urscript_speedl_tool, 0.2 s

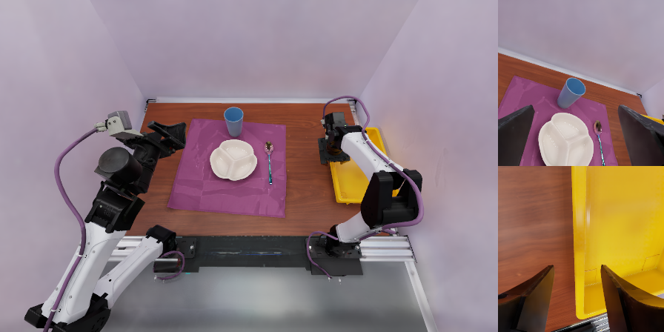R 348 747 430, 30 90 31, 95 -30 -3, 50. L -223 471 375, 8 -1 100, 87 -49 -8, 87. Camera 853, 0 88 48, 100 0 0

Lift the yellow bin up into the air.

speedl(in_tool([0.004, 0.002, 0.068, 0.00, -0.02, 0.02]), a=5) # right
rq_move(110) # right
speedl(in_tool([0.000, 0.000, 0.000, 0.00, 0.00, 0.00]), a=5) # left
rq_move(2) # left
